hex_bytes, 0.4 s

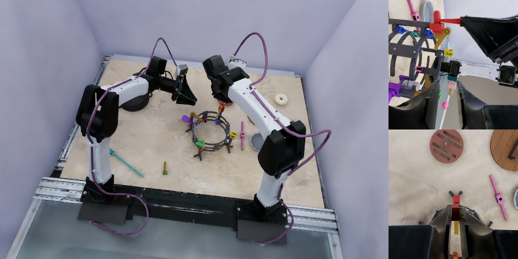R 141 667 512, 32 74 59, 88 0 -48, 10. L 12 681 501, 96 23 -16, 22 -97 -6, 25. Camera 864, 2 88 47, 100 -2 0

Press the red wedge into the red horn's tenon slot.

86080D79B8057E7809FFF800800800800800800B7E
